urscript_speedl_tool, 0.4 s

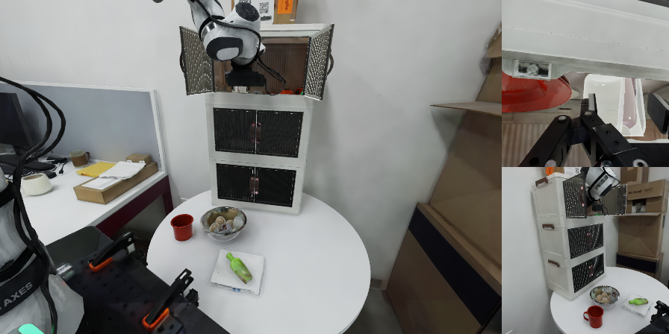R -45 28 944, -7 61 79, -100 0 -9, 55. Camera 625, 1 39 92, 100 -2 0

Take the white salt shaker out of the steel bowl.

speedl(in_tool([0.000, 0.000, 0.000, 0.00, 0.00, 0.00]), a=5)
rq_move(97)
